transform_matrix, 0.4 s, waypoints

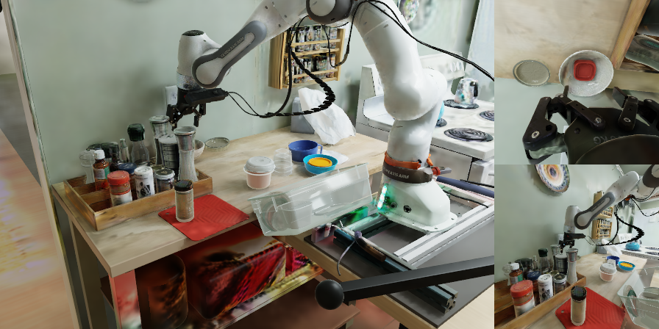R 660 341 119, 24 2 -97, -10 99 0, 87. Camera -598 973 572, 75 -54 -39, -58 -81 0
matrix: -0.966 -0.100 0.237 0.660 -0.097 0.995 0.024 0.341 -0.238 0.000 -0.971 0.119; gripper: 0.087

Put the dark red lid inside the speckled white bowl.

matrix: -0.966 -0.099 0.237 0.663 -0.096 0.995 0.024 0.342 -0.239 0.000 -0.971 0.117
